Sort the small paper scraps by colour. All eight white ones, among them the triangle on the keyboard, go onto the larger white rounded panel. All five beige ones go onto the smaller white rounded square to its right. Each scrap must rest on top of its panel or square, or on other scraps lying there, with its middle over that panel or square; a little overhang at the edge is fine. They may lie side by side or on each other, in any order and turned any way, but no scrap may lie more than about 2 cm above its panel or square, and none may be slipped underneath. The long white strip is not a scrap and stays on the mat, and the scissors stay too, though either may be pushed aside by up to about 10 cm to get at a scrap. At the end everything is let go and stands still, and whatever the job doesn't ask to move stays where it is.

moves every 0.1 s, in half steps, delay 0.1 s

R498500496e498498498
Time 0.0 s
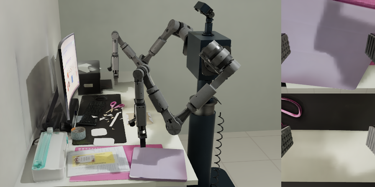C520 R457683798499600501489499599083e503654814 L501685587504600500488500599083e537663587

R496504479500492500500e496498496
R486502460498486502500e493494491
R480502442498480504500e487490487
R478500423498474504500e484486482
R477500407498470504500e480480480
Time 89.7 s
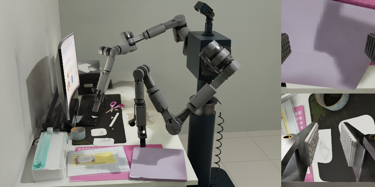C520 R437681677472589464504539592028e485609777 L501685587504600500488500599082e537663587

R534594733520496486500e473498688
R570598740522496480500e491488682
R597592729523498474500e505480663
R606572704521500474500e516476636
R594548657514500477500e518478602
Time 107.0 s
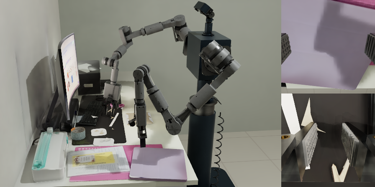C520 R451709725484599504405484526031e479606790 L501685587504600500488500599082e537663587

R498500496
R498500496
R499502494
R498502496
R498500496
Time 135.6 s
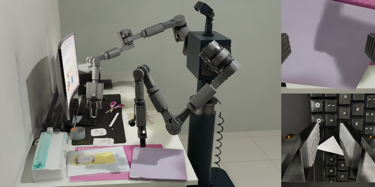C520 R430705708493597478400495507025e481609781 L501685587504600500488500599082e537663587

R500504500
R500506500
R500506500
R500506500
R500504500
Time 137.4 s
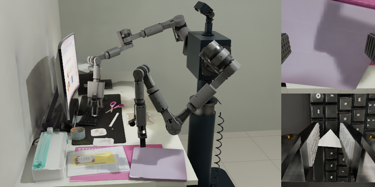C520 R430706717493597478400494507025e480610792 L501685587504600500488500599082e537663587

R502500522
R500500518
R499500510
R500502504
hold
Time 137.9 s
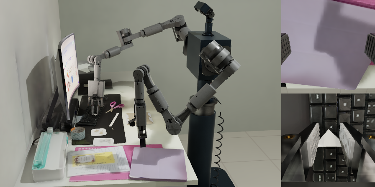C520 R430706720493597478400494507025e479610796 L501685587504600500488500599082e537663587

R502470500
R502440500
R498458502
R496486500
hold
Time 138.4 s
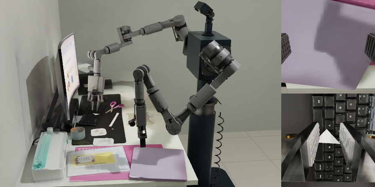C520 R430699721493597478400494507025e479606797 L501685587504600500488500599082e537663587

hold
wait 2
R500500500500502500500e500500500
R500502500500508498500e500500498
R500502502500514496500e501500494
R500504500500520496500e501500492
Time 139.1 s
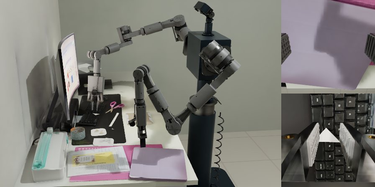C520 R430699722493598479401496513025e479606797 L501685587504600500488500599082e537663587

R500504500503526494500e501500490
R502506500503530494500e501500486
R502506498503536494500e501498486
R500506502503540492500e502498484
R500506500503542492500e502498482
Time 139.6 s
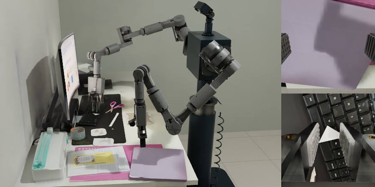C520 R430701722493598483408501539025e479606794 L501685587504600500488500599082e537663587

R500506502503546492500e502498482
R502506500503548492500e502498482
R502508500505548494500e502498480
R502508500505550494500e502498480
R502506502505550494500e502498480
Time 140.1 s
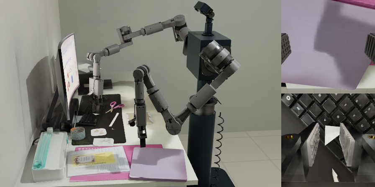C520 R431703723494599489439505579025e479606789 L501685587504600500488500599082e537663587

R502504502504550496500e502498482
R502504500502548496500e502498482
R502504502502546496500e504498482
R502504504504546498500e504498482
R502504500504542498500e504498482
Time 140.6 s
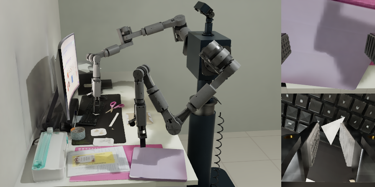C520 R431704724494600494477504597025e480605785 L501685587504600500488500599082e537663587

R502504500502536498500e504498482
R502502500502532498500e503498486
R500502502502528500500e503500488
R500502500502524500500e503500490
R500500500502516500500e503500490
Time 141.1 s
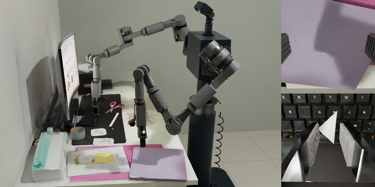C520 R431705725494600499508502600025e481605781 L501685587504600500488500599082e537663587

R502500500502508500500e500500496
Re500498498
hold
hold
hold
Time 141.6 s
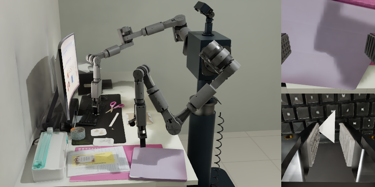C520 R431705725494600500513500599025e481605780 L501685587504600500488500599082e537663587

hold
R498502500500500500507
R498502496500498500507
R498502496500496500506
R498502496
R498504498500496500500
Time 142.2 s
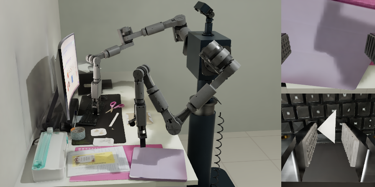C520 R431706725495600501512500599031e481605779 L501685587504600500488500599082e537663587

R498504496
R498502496
R498502498
R500504500
R500506500
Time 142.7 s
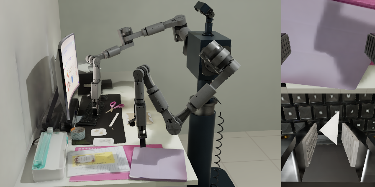C520 R431706724495600500510500599031e481605778 L501685587504600500488500599082e537663587

R500506500
R500504498
R500504500
R500506500
R500500500
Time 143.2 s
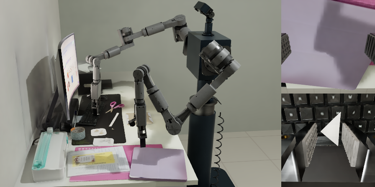C520 R431707724494600500510500599031e482605777 L501685587504600500488500599082e537663587

R500500500
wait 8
R500502500500500500492
R500502500500500500492
R500502500500500500494
hold
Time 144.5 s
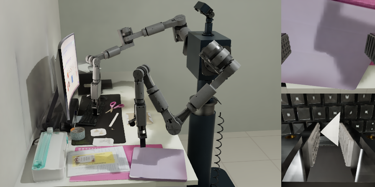C520 R431707724494600501510500599023e481605778 L501685587504600500488500599082e537663587

hold
hold
R500466500
R500430500
R498416498
R496416500
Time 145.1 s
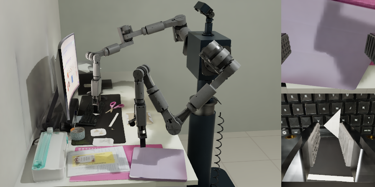C520 R432699723494600500510500600024e481602779 L501685587504600500488500599082e537663587

R496452500
R496486500
hold
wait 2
R500532502e502518496
R501588506e509548493
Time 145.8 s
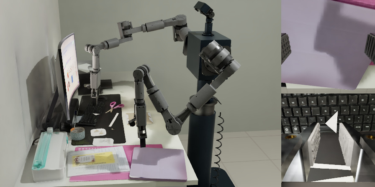C520 R430692724494600500510501599024e480598781 L501685587504600500488500599082e537663587

R509602509e511556493
R510556505e506530497
R504514504
hold
hold
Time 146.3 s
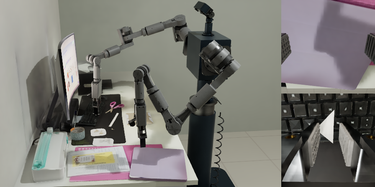C520 R432706726494600501510500599024e481605780 L501685587504600500488500599082e537663587

hold
R500502498500498500507
R498502496500498500507
R498502496500500500506
R498504496
R498504496
R498504496
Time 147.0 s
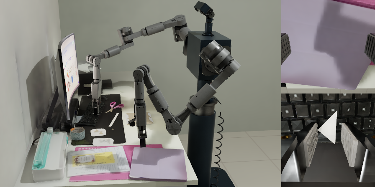C520 R431706725495600501510500600029e481605779 L501685587504600500488500599082e537663587

R500504496
R500504496
R500504498
R500504500
R500504500
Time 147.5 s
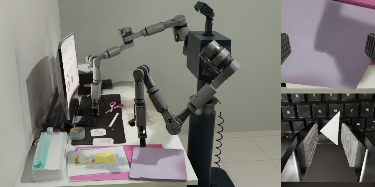C520 R431707724495600501510500599029e482605777 L501685587504600500488500599082e537663587

R500500500
R500500500
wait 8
R500500500500500500494
R500500500500500500494
R500500500500500500495
hold
hold
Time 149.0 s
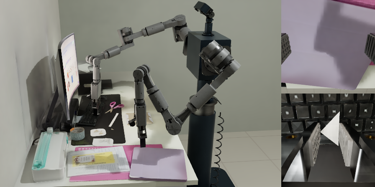C520 R431707724494600501510500600023e481604778 L501685587504600500488500599082e537663587

hold
R500466500
R500430500
R496416500
R496414502
R498450500
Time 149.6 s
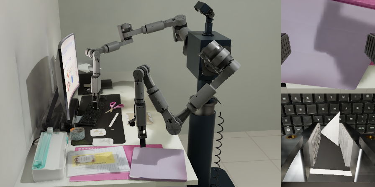C520 R432692723494600500509500600023e480599780 L501685587504600500488500599082e537663587

R496486500
hold
hold
hold
R499504490498500502500e503504494
R495512453493498507500e506516479
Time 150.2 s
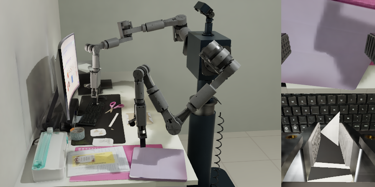C520 R431689723494600500510501600023e480597780 L501685587504600500488500599082e537663587

R491524409489496513500e517534455
R500532367482496514500e527548434
R508536340476496516500e536556425
R520536323472496517500e544560422
R537536321472496517500e555562419
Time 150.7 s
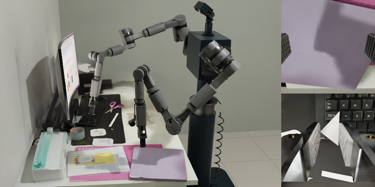C520 R429697688478596482505520598023e487608765 L501685587504600500488500599082e537663587

R548530326472496513500e563558418
R559526339473498509500e566550422
R565522360477498508500e563542432
R562518386481498506500e558532444
R553512417486500503500e544522460
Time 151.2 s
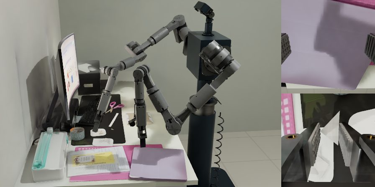C520 R442702649468586460499542591023e501620748 L501685587504600500488500599082e537663587

R533508453492500501500e527514477
R516504482e511506491
R504502496
hold
hold
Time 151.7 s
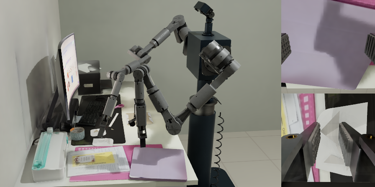C520 R446703643468584457499545589023e506622743 L501685587504600500488500599082e537663587

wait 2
R500498500500500500507
R500498500500500500506
R500464500500500500505
R500432500
R496452498
R496484500e492488503
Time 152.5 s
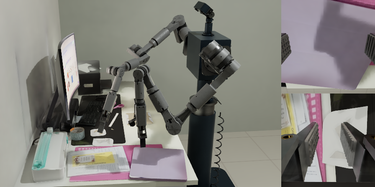C520 R446694642467584456498546589028e504621745 L501685587504600500488500599082e537663587

Re494492503
hold
hold
hold
hold
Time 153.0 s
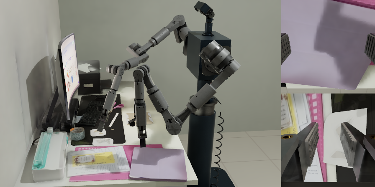C520 R446695643468585457499545589028e502620746 L501685587504600500488500599082e537663587

hold
R502500504500500498500e496498504
R505504515501500494500e484496516
R509508533501498490500e472494533
R517516554505498486500e461494550
R526528575510498483500e456490560
R537536590512498479500e455486566
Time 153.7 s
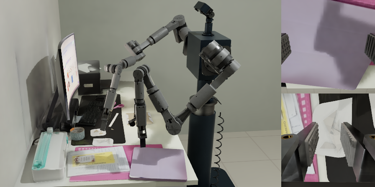C520 R452699653479589459503542591028e496618755 L501685587504600500488500599082e537663587

R544542601514498477500e457484566
R546542601516498478500e464484561
R537534588514500481500e473488547
R522520557509500487500e485492531
R508508523505500494500e495496512
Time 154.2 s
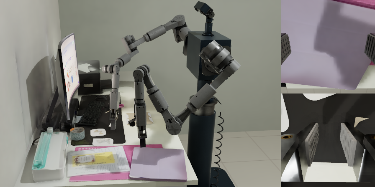C520 R462708675496595470509530595028e488616767 L501685587504600500488500599082e537663587

R502502504
hold
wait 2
R498500502500500500494
R496500502500500500494
R494500499500500500495
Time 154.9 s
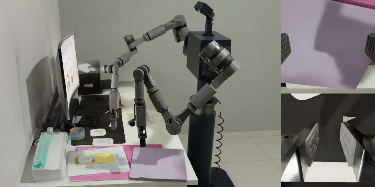C520 R462708676497596471509529595021e487615768 L501685587504600500488500599082e537663587

R494500499
R496500500
R496500500
R494500501
R494502501
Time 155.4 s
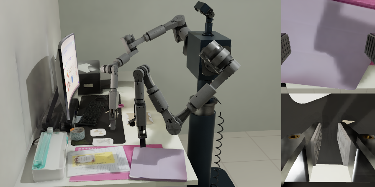C520 R461708676497596471509529595020e488615768 L501685587504600500488500599082e537663587

R496502500
R496500500
R496500500
R496500500
R496500502
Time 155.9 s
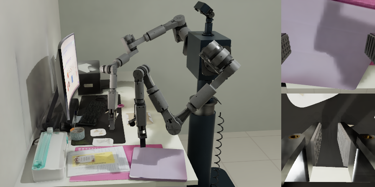C520 R460708676497596471509529595020e488615767 L501685587504600500488500599082e537663587

R494500501
R494500499
R498502500
R500504500
R500506502
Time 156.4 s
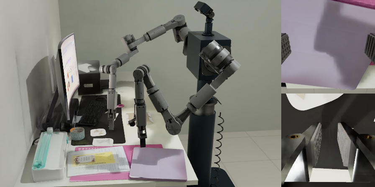C520 R459709676497596471509529595020e488615767 L501685587504600500488500599082e537663587

R500506500
R500504500
R500504500
R500506500
R500506502
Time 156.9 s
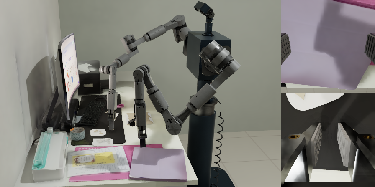C520 R459709676497596471509529595020e488615766 L501685587504600500488500599082e537663587

R500506502
R500506500
R500500500
R500500500
hold
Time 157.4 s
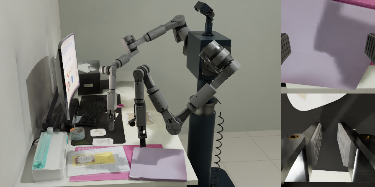C520 R459709675497595471509530595020e488616767 L501685587504600500488500599082e537663587

R500500502
R500498502
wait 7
R505500511
R510500521
R509502525
R509500527
R511500527
R509502525
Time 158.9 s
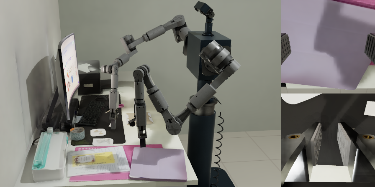C520 R462709681496595470509530595020e486616774 L501685587504600500488500599082e537663587

R509502525
R509500527
R509500525
R505502515
R499502506
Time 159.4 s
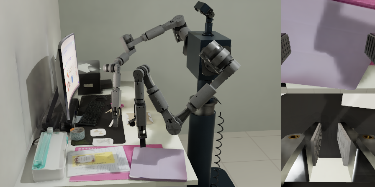C520 R464709686497595470508530595020e484615780 L501685587504600500488500599082e537663587

R500466502
R500430500
R496414498
R494414497
R496450500
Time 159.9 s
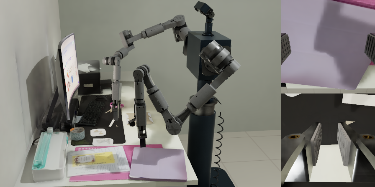C520 R465697687497596471509529595020e482610782 L501685587504600500488500599082e537663587

R496484498
hold
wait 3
Re500500500
R500502500502496502500e500500498
R500506500502488504500e503502494
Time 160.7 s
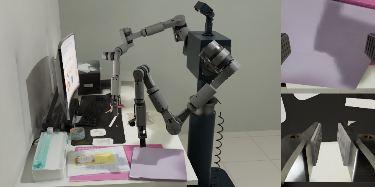C520 R464692687496596471508529595020e481607782 L501685587504600500488500599082e537663587

R498508498504484504500e503502490
R496510500506480505500e504502484
R498512498505474507500e504502482
R498514500505472509500e506502483
R498514498507468509500e506502479
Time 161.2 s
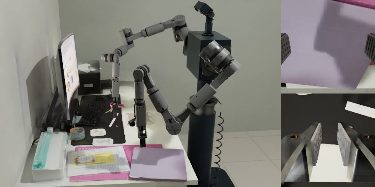C520 R463695687497596474486525596020e482608779 L501685587504600500488500599082e537663587

R498516498509464507500e509502473
R500516498509462507500e509502473
R500518500507460509500e509502475
R500518500509458509500e509500475
R500518502509458507500e511502469
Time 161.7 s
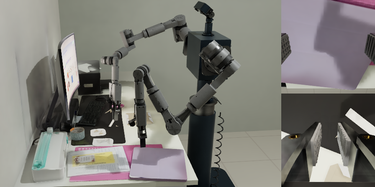C520 R463700687497598481451515586020e484608772 L501685587504600500488500599082e537663587

R502516500510458505500e511502471
R502518504510456505500e513502469
R504516502510456505500e513500471
R504516502510458505500e513500471
R506516503510458503500e513502471
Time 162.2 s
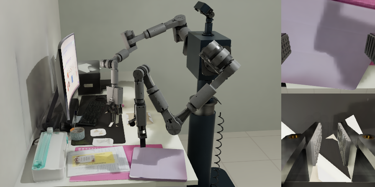C520 R463704687498599488422506563020e486608766 L501685587504600500488500599082e537663587

R508514505510460503500e513502473
R508514505508464501500e510500479
R506512505506466501500e510500479
R504510504506468501500e510500481
R504508504506472501500e510500481
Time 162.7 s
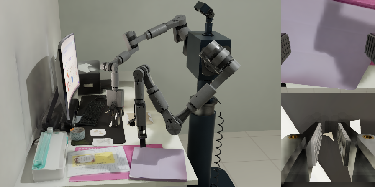C520 R465708689499600496404501529020e490609760 L501685587504600500488500599082e537663587

R506508505506478501500e510500483
R504506504504480500500e507500487
R504504502504486500500e505500490
R502502502502492500500e505502492
Re502500496
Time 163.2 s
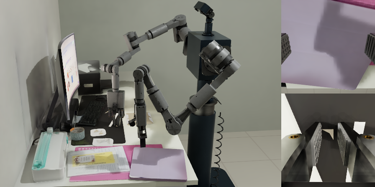C520 R466709689499600499401500514020e491609757 L501685587504600500488500599082e537663587

hold
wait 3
R500502500
R500504500
R498504500500498500500
R500506500
